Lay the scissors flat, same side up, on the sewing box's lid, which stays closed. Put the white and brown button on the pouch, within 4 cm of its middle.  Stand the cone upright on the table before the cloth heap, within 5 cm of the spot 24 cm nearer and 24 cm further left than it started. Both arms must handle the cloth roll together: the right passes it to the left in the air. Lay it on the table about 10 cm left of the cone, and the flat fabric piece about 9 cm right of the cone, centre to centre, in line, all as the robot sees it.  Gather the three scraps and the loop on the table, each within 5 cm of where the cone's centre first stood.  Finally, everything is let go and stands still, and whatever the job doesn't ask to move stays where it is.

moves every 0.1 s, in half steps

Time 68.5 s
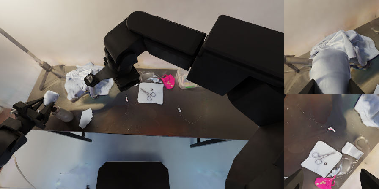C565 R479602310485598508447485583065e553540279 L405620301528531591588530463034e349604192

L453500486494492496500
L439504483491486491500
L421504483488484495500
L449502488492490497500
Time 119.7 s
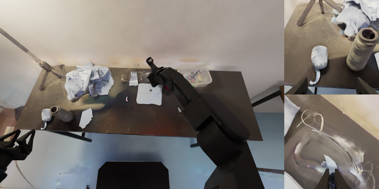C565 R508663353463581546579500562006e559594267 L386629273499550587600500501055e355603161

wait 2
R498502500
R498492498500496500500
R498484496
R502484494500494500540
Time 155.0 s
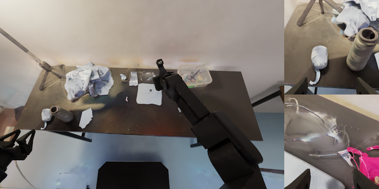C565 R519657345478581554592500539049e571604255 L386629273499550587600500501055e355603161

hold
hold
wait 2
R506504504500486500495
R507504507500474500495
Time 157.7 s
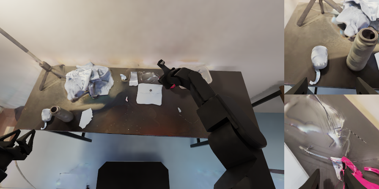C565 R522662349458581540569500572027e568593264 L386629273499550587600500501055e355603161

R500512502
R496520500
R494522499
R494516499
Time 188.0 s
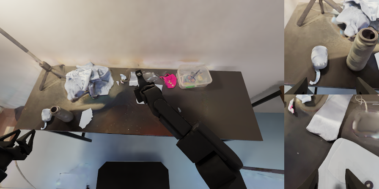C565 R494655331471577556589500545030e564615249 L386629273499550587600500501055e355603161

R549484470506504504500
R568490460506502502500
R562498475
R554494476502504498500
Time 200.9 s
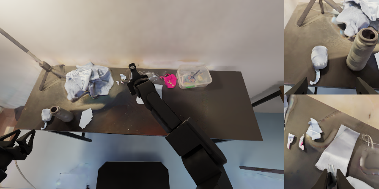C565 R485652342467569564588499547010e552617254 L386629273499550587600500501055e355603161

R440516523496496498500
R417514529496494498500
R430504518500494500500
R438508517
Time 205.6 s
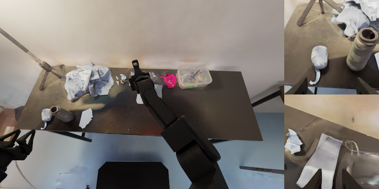C565 R491654349476567570594498534023e550617255 L386629273499550587600500501055e355603161

R557494493502510502500
R559488489504512504500
R582492485504514504500
R567500492502512502500
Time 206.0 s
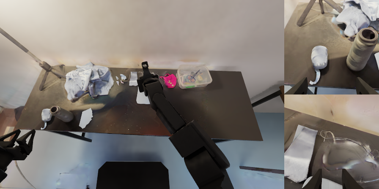C565 R502653346480566573596498528023e557618250 L386629273499550587600500501055e355603161

R561496493502512502500e525514470
R559490491504512504500e527514466
R576494484504514504500
R561500489502510502500
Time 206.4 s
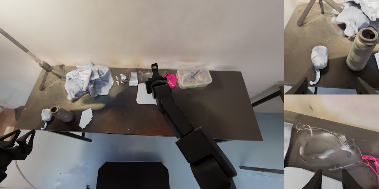C565 R512653344485565575598498521023e562620244 L386629273499550587600500501055e355603161

R563496491502512502500
R565490489504512504500
R582492485504514502500
R569500490502512500500
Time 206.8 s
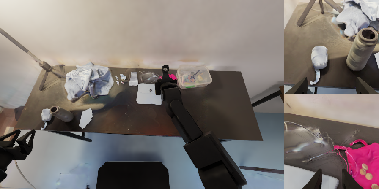C565 R524653342490563577599498514023e567620240 L386629273499550587600500501055e355603161

R551504494502508502500
R542506498502508504500
R553510494500508502500
R555512495500508500500
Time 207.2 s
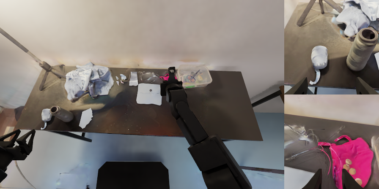C565 R530654342492562578599499511023e570620237 L386629273499550587600500501055e355603161

R542508498500508500500e507506485
R530514501
R524518502
R518520502
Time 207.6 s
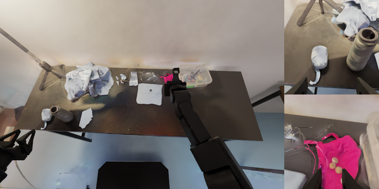C565 R534656342494561579600498509023e571621236 L386629273499550587600500501055e355603161

R516520501
R516518503
R516518503
R516516503
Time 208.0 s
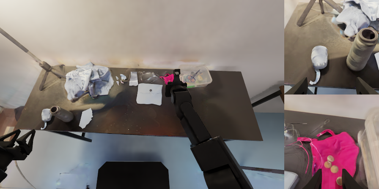C565 R536659343494562578600498509023e571621236 L386629273499550587600500501055e355603161

R512510501
R508504501
R504500500
R504500500
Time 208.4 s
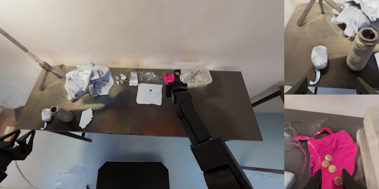C565 R537659343494562578600498509023e571621235 L386629273499550587600500501055e355603161

R504500500
hold
hold
hold
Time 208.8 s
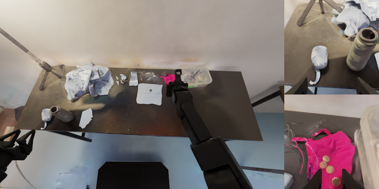C565 R538659343495562578600499508023e571621235 L386629273499550587600500501055e355603161

hold
hold
hold
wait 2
R502506500
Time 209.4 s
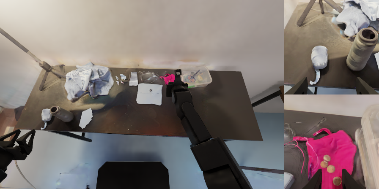C565 R537660343494562578600499508023e571621235 L386629273499550587600500501055e355603161

R504516500
R506522501
R506524499
R506524501
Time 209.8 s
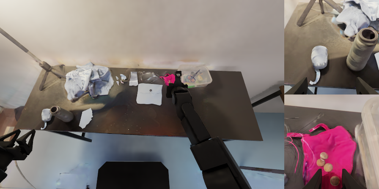C565 R538663343494562579600500508023e571621235 L386629273499550587600500501055e355603161

R506524501
R504518498
R504516496
R504516496
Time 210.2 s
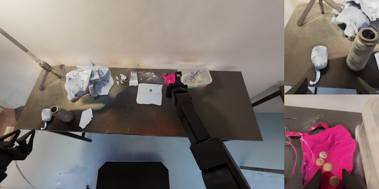C565 R538664344494560579600500508023e570622235 L386629273499550587600500501055e355603161

R504514496
R504514496
R504514494
R504514496
R504512496
R504512496
R504512496
R504512494
R504510496
R504510496
R504508496
R504508496498502498495
R504508496498500498495
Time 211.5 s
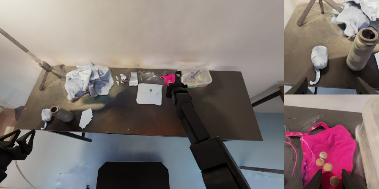C565 R538664344494561579600500508020e570622235 L386629273499550587600500501055e355603161

R504508496498500498495
R506508497498500498495
R506508497498500498495
R506508497498502498495
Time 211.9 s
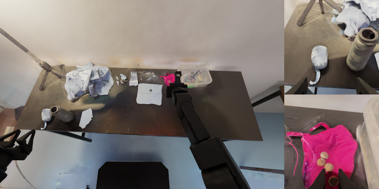C565 R538664344494561579600500508014e570622235 L386629273499550587600500501055e355603161

R506508497498502498495
R506508497498500498495
R506508497498500498495
R508508497498502498495
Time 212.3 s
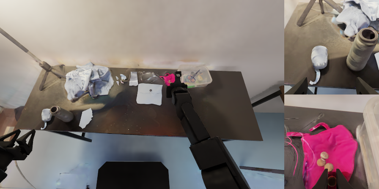C565 R538664344494561579600500508009e570622235 L386629273499550587600500501055e355603161

R508508497498502498495
R506508497498500498495
R506508497498500498507
R508508497
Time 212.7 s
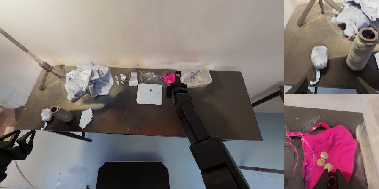C565 R538664344494561579600500508009e570622235 L386629273499550587600500501055e355603161

R508508497
R508508497
R508508497
R508508497
R508508497
R508508497
R510492501
R512476503
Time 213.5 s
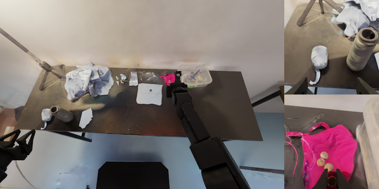C565 R538664344494562578600500508009e570621236 L386629273499550587600500501055e355603161

R510452501
R508430497
R508436503508498499500
R505456506510498499500
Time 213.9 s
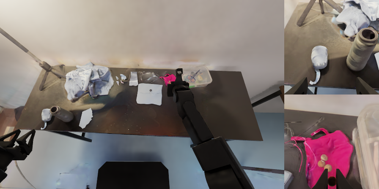C565 R538658342494564577600500508009e572620235 L386629273499550587600500501055e355603161

R503474506506500501500
R505478506
R503476506506498499500
R505476506506500499500
R505478506
R506486504
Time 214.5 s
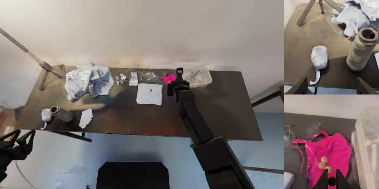C565 R538657343494563578600500508009e572620235 L386629273499550587600500501055e355603161

R504492502
R504494502
R502496502
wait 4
R473496488500506500500
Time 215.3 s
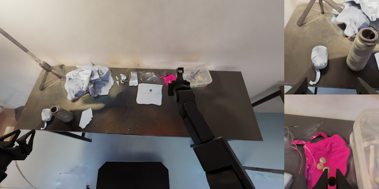C565 R540655343497562578600498505009e572621235 L386629273499550587600500501055e355603161

R448494476502514500500
R409498466501510506500
R385514456497508510500
R391516455498508506500
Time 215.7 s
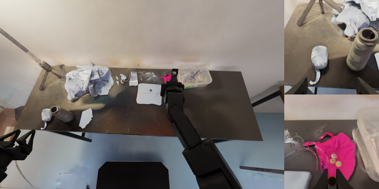C565 R531652338508560580600498491009e564625235 L386629273499550587600500501055e355603161

R401512460498508504500
R403512460498510504500
R401512460498510506500
R403514460496506506500
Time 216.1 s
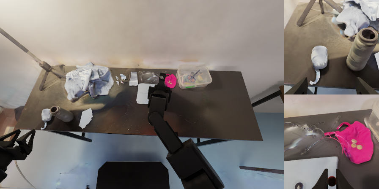C565 R519651332518559579598499479009e553630235 L386629273499550587600500501055e355603161

R426516470496502504500
R446526477498500504500e455520488
R458536478496502502500
R456548474492504503500
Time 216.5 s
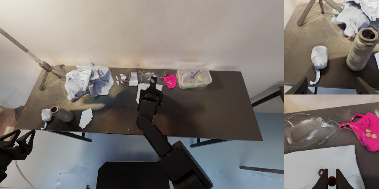C565 R511653329519559579597500477009e546633234 L386629273499550587600500501055e355603161

R465540481494502501500
R473534486
R479536486
R479538486494500503500
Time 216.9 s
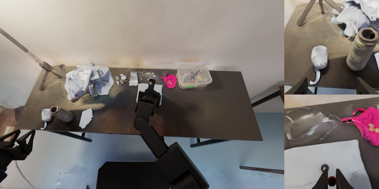C565 R510655329521558579597499475009e544634234 L386629273499550587600500501055e355603161

R479540486494500503500
R479536486494498503500
R485536487494498503500
R485528489494500503500
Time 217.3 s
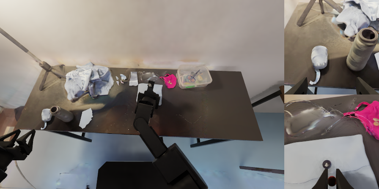C565 R509659329520558579597500475009e543635233 L386629273499550587600500501055e355603161

R485524489494500503500
R481518490
R483518489
R483518489
R483518489
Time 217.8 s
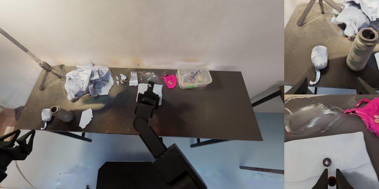C565 R508660328520559578597500475009e542635232 L386629273499550587600500501055e355603161

R487514491
R494508496
R498504498
hold
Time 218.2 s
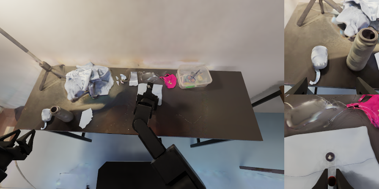C565 R507661327519560577597500475009e541635232 L386629273499550587600500501055e355603161

hold
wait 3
R498500500500500500514
R500500500500500500512
R500500500500500498507
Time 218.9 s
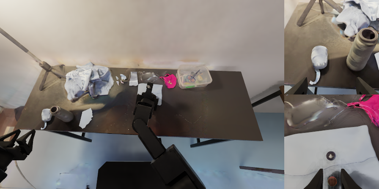C565 R507661327519561577597501475020e541635232 L386629273499550587600500501055e355603161

hold
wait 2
R500470500
R500444500
R502424478506498501500
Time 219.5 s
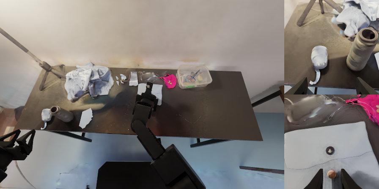C565 R506658325520564575597500474020e542635232 L386629273499550587600500501055e355603161

R511416459508498499500
R521434442508498499500
R516458433504496500500
R509472437
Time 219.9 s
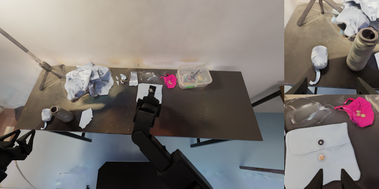C565 R509647314520562576597500474020e548635228 L386629273499550587600500501055e355603161

R513464441
R515460443e525506462
R513468445e521508460
R511482463
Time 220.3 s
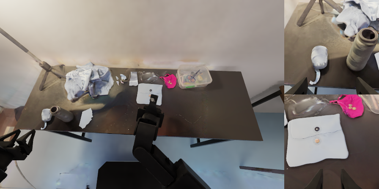C565 R509642303519562576597501476020e551637222 L386629273499550587600500501055e355603161

R514478475
R516476477
R512480475
R512484479e504506474
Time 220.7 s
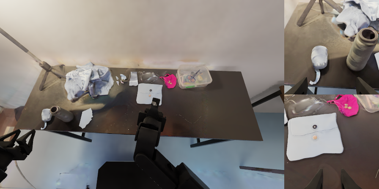C565 R511639298519562576597500476020e553638219 L386629273499550587600500501055e355603161

R511486483e500508474
R511488483
R503484486
R503482490
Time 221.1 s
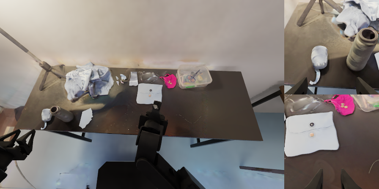C565 R512638295520562576597499475020e552639215 L386629273499550587600500501055e355603161

R503486486e488510475
R505490490e484512473
R502494494
R502492502
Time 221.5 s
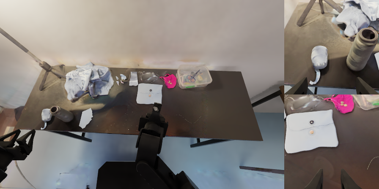C565 R512638293519562576597499476020e551640212 L386629273499550587600500501055e355603161

R504490502
R504490502
R504490502
R502492502
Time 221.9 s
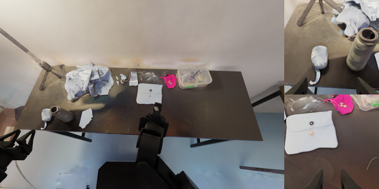C565 R512637294519562576597500475020e551640212 L386629273499550587600500501055e355603161

R502494502
hold
hold
hold
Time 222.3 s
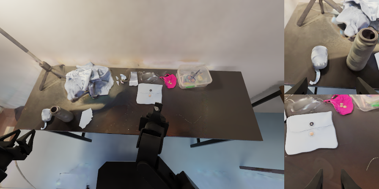C565 R512637294519561577597500475020e551640212 L386629273499550587600500501055e355603161

hold
hold
hold
hold
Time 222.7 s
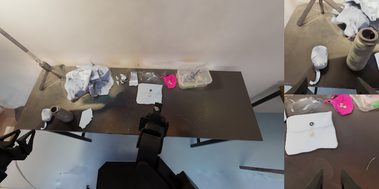C565 R512636294519561577597500475020e551640212 L386629273499550587600500501055e355603161

hold
hold
hold
hold
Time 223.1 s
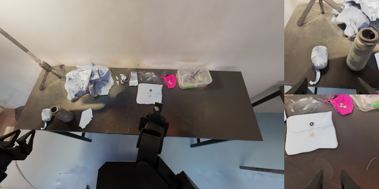C565 R512636294519561577597500475020e551640212 L386629273499550587600500501055e355603161

done
